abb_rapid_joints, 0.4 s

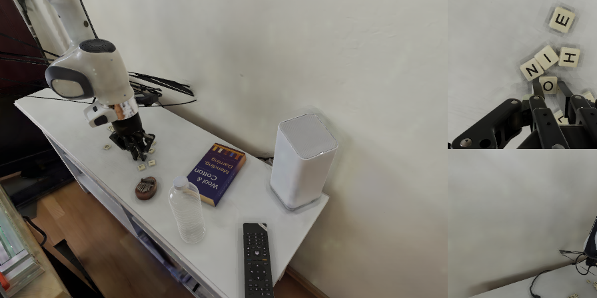R joints 0 40 3 -140 56 183 97, 396 -45 13, 0 0 -100, 51 -86 0, 17. Camera 164 -610 563, 53 48 -70, 65 -76 -3
MoveAbsJ [0.4,40.5,3.1,-140.3,55.5,183.1,97.1], vmax, fine, tool0;
g_MoveTo 17.5;

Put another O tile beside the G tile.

MoveAbsJ [4.5,37.8,-0.8,-141.7,55.0,180.0,98.4], vmax, fine, tool0;
g_MoveTo 0.3;
